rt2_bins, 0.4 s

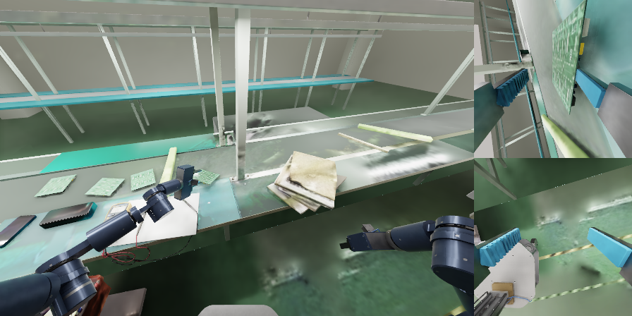R 386 -423 100, 31 1 -95, 1 -100 -1, 92. L 767 220 72, 80 -34 -49, -45 18 -87, 65. Base. Camera 149 1 675, 80 0 -61, 0 -100 0

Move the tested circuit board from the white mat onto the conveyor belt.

0 128 128 128 128 128 128 1 129 128 130 128 126 128 206 128 128 128
